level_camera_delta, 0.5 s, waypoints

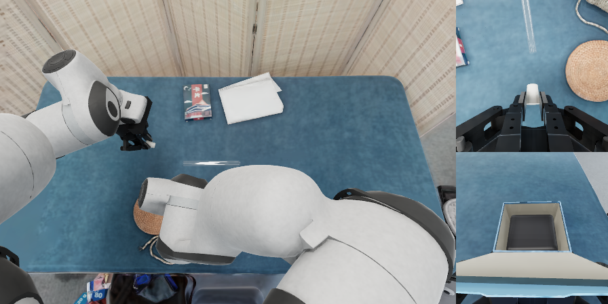R 51 811 147, 76 65 -2, -3 0 -100, 67. L -245 705 337, 21 98 -4, -15 0 -99, 18. Camera 858, -1 92 39, 100 1 0

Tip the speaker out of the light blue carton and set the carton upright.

R502487498500500503460 L500500500500500500482
